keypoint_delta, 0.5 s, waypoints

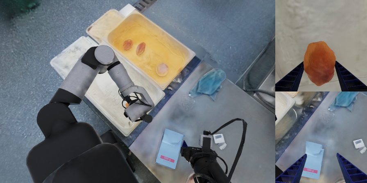R 254 714 -34, 6 84 54, 99 0 -11, 75. L -29 903 161, -17 96 22, 78 0 63, 72. Camera 958, 0 96 28, 100 0 0

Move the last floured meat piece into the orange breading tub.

R500500500496500500505500499 L501471505497499498504499504
